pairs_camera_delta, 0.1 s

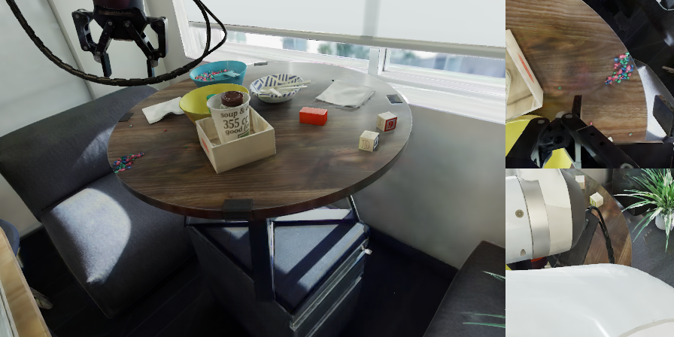R -220 -167 549, -9 79 61, -99 -5 -9, 72. Camera 366, -11 -80 -59

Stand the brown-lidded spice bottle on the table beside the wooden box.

position x=+52 y=-9 z=+4 rotation rx=+1.1 ry=-6.1 rz=-7.6 grip=-1
